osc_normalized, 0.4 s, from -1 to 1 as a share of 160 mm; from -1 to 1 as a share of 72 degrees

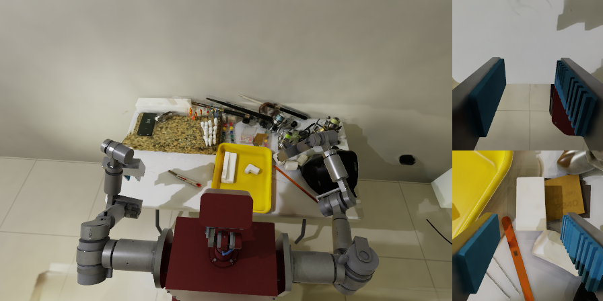R 584 -273 87, 32 20 -92, 51 -86 -1, 48. L 380 418 152, 13 0 -99, 0 -100 0, 38. Camera -165 0 1211, 56 1 -83, 6 -100 2

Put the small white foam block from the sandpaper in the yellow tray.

[0.019, -0.009, -0.054, 0.000, 0.002, -0.004, -0.30, 0.000, 0.000, 0.000, 0.000, 0.000, 0.000, -0.04]
